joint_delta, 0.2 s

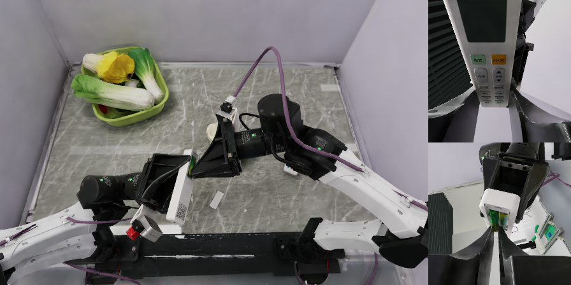R joints 53 66 76 -29 -39 82, 78 26 413, -7 97 -25, -4 -25 -97, 9. L joints -57 44 21 61 38 64, 86 45 402, -16 -86 49, -8 -49 -87, 35. Camera -186 11 961, 51 -3 -86, -2 -100 3

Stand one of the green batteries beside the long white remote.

R501506509486508499491 L497494500491497503465
